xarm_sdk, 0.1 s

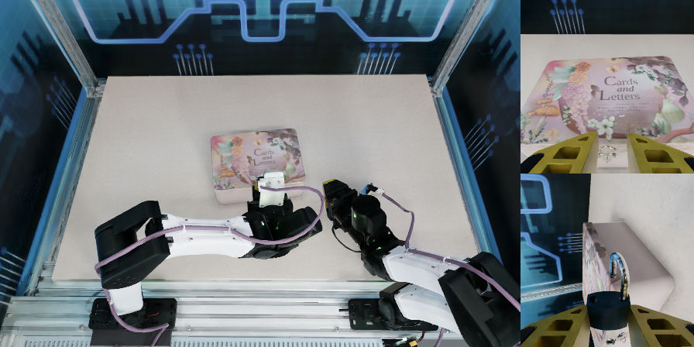R 287 -161 114, 86 38 -34, -30 -17 -94, 23. L 273 -9 156, 94 11 -32, 11 -99 -2, 19. Camera -165 -5 967, 50 1 -86, 1 -100 -1
right.set_servo_cartesian([286.8, -161.3, 113.6, -109.8, -1.9, -65.3])
right.set_gripper_position(213)
left.set_servo_cartesian([272.7, -8.9, 156.3, -176.3, -71.3, 2.9])
left.set_gripper_position(175)

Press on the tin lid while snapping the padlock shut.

right.set_servo_cartesian([272.8, -105.5, 99.7, -109.8, -0.1, -68.7])
right.set_gripper_position(0)
left.set_servo_cartesian([287.4, 6.3, 145.7, -160.0, -51.3, -16.1])
left.set_gripper_position(183)
